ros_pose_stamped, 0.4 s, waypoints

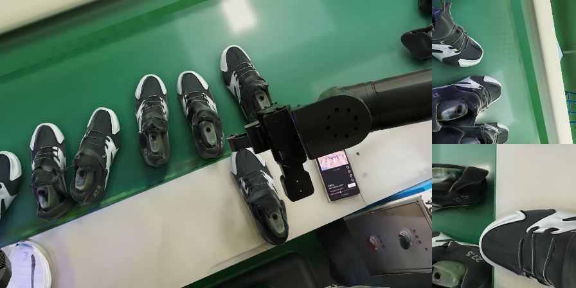R 400 -149 109, 35 -3 -94, -1 100 -4, 94. L 373 440 165, 78 -30 -56, -36 -93 0, 94. Camera 207 25 943, 23 -9 -97, -38 -92 0
right_pose: {position: {x: 0.4001, y: -0.1491, z: 0.1086}, orientation: {x: -0.010, y: 0.984, z: -0.019, w: 0.177}}
right_gripper: {position: 0.0944}
left_pose: {position: {x: 0.3731, y: 0.4402, z: 0.1649}, orientation: {x: 0.866, y: -0.164, z: 0.464, w: 0.085}}
left_gripper: {position: 0.0944}

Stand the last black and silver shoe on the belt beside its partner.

right_pose: {position: {x: 0.2878, y: -0.1189, z: 0.1331}, orientation: {x: -0.008, y: 0.986, z: -0.007, w: 0.165}}
